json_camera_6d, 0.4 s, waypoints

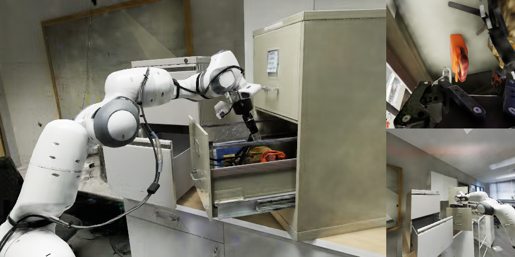R 243 31 998, 43 86 29, 3 -33 94, 70. Camera 634, -6 -97 -23
{"arm": {"position": [0.243, 0.031, 0.998], "rotation": [-0.901, 0.400, 0.166, 0.028, -0.329, 0.944], "gripper": 0.070}}

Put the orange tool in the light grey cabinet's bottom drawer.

{"arm": {"position": [0.303, 0.098, 1.016], "rotation": [-0.899, 0.371, 0.231, 0.100, -0.339, 0.935], "gripper": 0.071}}
